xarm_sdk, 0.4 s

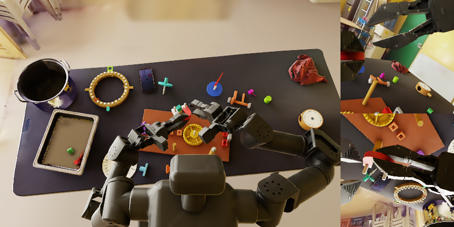R 424 -33 293, 50 50 -71, 51 49 71, 34. L 399 6 242, 56 -81 -18, -49 -14 -86, 14. Camera -47 52 1351, 39 2 -92, 1 -100 -2
right.set_servo_cartesian([423.9, -32.7, 293.4, 135.0, -0.6, 134.9])
right.set_gripper_position(267)
left.set_servo_cartesian([399.3, 6.1, 242.0, -102.1, -28.1, -139.7])
left.set_gripper_position(112)

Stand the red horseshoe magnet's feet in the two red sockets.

right.set_servo_cartesian([425.4, -34.1, 263.0, 130.2, -6.5, 125.9])
right.set_gripper_position(263)
left.set_servo_cartesian([427.3, 11.6, 242.6, -98.8, -39.8, -138.0])
left.set_gripper_position(0)
